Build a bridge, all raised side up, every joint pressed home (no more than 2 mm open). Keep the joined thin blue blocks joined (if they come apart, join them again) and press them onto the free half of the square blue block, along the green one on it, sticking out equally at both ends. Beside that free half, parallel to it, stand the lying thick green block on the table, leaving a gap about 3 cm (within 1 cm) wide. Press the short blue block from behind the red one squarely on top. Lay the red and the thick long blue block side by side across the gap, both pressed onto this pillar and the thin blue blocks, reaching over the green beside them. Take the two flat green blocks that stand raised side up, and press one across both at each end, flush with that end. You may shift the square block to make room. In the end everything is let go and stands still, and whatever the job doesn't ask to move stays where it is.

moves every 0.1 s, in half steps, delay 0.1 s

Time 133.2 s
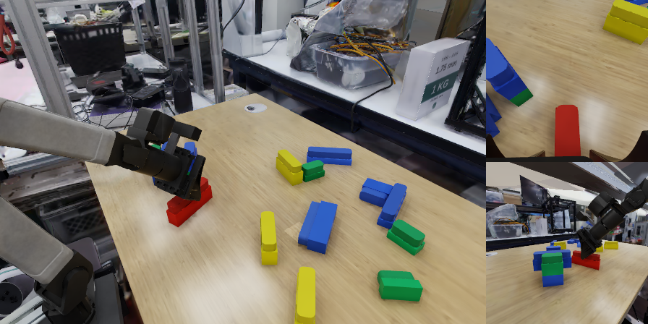C533 R464617395541570558582499443053

R507520512
R506520510
R506514510
R504510510
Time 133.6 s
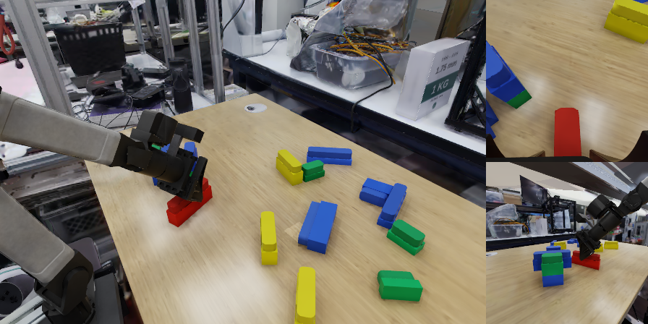C533 R465619396541570558582499443053

R502508508
R500508506
R500506504
R500506504
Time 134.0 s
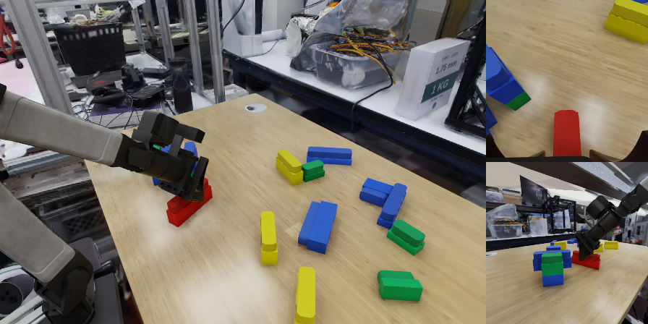C533 R465619396541570558582499443053

R500506504
R500502504
R502498504
R502494504
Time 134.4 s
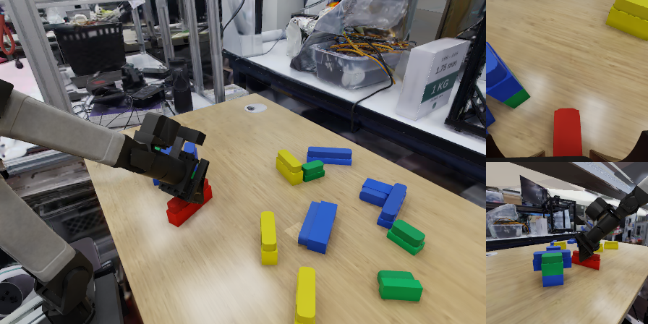C533 R465621396540572557582499443053

R502494504
R502494504
R502494504
R502494504
R502494504
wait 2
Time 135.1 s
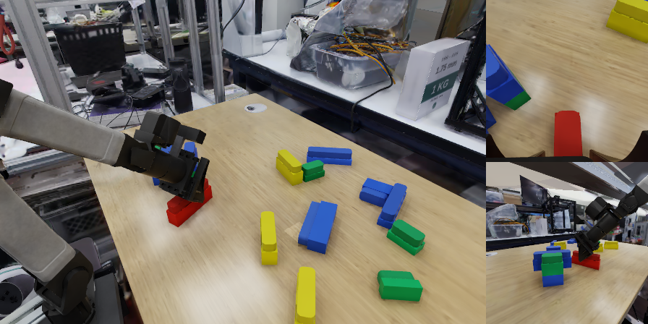C533 R465620397540571558583499444053

hold
R500500500500500500460
R500500500500500500460
R500500500500500500461
